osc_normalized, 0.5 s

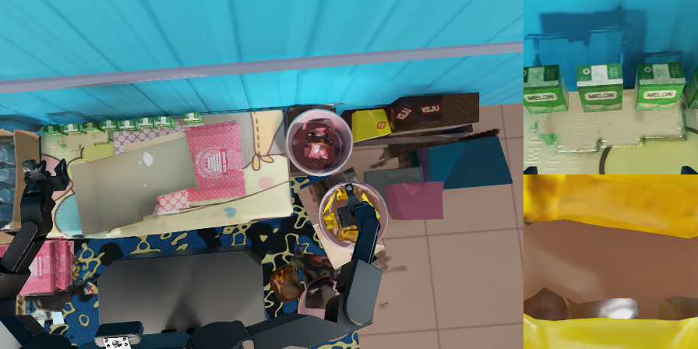R 295 -638 19, 0 0 -100, 18 -98 0, 64. L 534 324 201, 82 0 -57, -1 -100 -1, 59. Camera 342 -328 1377, 9 0 -100, -8 -100 -1

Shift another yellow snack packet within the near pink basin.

[0.000, 0.000, 0.000, 0.000, 0.000, 0.000, -0.10, 0.000, 0.000, 0.000, 0.000, 0.000, 0.000, -0.20]
